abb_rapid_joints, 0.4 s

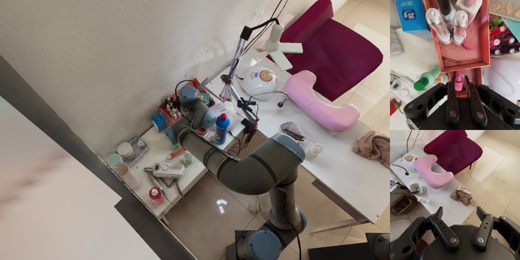R joints -73 -55 -113 -76 82 15, 379 -365 417, 46 0 -89, -1 -100 0, 87. L joints -50 -117 -92 -61 90 4, 572 606 102, 0 0 -100, 58 -82 0, 27. Camera -54 558 1281, 46 2 -89, 2 -100 -1
T_ROB_R: MoveAbsJ [-72.9,-54.8,-112.5,-76.0,82.0,15.1], vmax, fine, tool0;
T_ROB_R: g_MoveTo 87.3;
T_ROB_L: MoveAbsJ [-50.2,-116.6,-92.3,-60.8,90.2,3.5], vmax, fine, tool0;
T_ROB_L: g_MoveTo 26.6;

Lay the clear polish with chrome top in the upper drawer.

T_ROB_R: g_MoveTo 87.4;
T_ROB_L: MoveAbsJ [-48.7,-110.5,-102.5,-41.1,88.0,5.3], vmax, fine, tool0;
T_ROB_L: g_MoveTo 27.1;
